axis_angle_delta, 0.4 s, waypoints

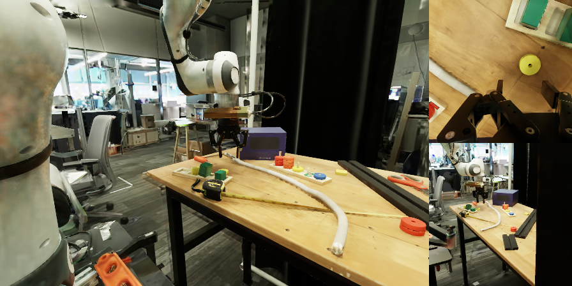R 567 253 62, 1 -2 -100, -59 81 -2, 54. Camera 53 -282 267, 63 75 -21, 76 -64 -2

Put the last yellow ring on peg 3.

position: -1.9 1.0 -0.5; rotation: 0.16 0.06 -0.99 6.1; gripper: 5.4
